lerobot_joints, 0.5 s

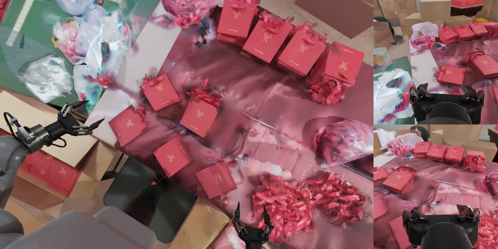R joints 43 -56 -105 136 37 -19 -21, 301 -330 203, 74 27 -61, 39 -92 7, 89. L joints 117 -69 -73 -137 -23 34 32, 294 331 218, 78 -22 -59, -28 -96 -1, 89. Camera 367 -16 951, 8 5 -100, 53 -85 0
{"right_j1.pos": 43.0, "right_j2.pos": -55.9, "right_j3.pos": -104.8, "right_j4.pos": 135.7, "right_j5.pos": 37.1, "right_j6.pos": -18.8, "right_j7.pos": -20.9, "right_grip.pos": 100, "left_j1.pos": 117.0, "left_j2.pos": -68.5, "left_j3.pos": -72.9, "left_j4.pos": -137.0, "left_j5.pos": -23.5, "left_j6.pos": 33.8, "left_j7.pos": 32.3, "left_grip.pos": 100}

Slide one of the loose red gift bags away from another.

{"right_j1.pos": 43.2, "right_j2.pos": -39.8, "right_j3.pos": -103.9, "right_j4.pos": 128.7, "right_j5.pos": 28.4, "right_j6.pos": -15.5, "right_j7.pos": -28.9, "right_grip.pos": 100, "left_j1.pos": 117.0, "left_j2.pos": -68.5, "left_j3.pos": -72.9, "left_j4.pos": -137.0, "left_j5.pos": -23.5, "left_j6.pos": 33.8, "left_j7.pos": 32.3, "left_grip.pos": 100}
